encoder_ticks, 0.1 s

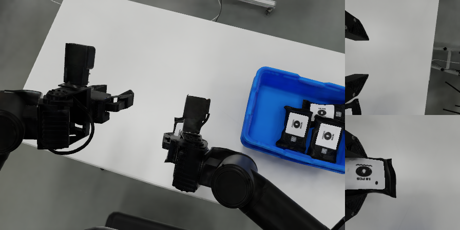R joints -27 -23 65 -102 -92 26 -71, 356 21 156, 40 10 -91, 9 -99 -7, 58. L joints 5 29 0 -128 87 65 56, 401 201 263, 57 -13 -81, -1 -99 15, 59. Camera 152 -1 1013, 29 8 -95, 25 -97 0
1737,1784,2784,889,1001,2343,1236,58,2100,2382,2050,595,3034,2789,2680,59

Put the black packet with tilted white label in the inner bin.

1716,1749,2760,894,974,2364,1256,17,2100,2382,2050,595,3034,2789,2680,59
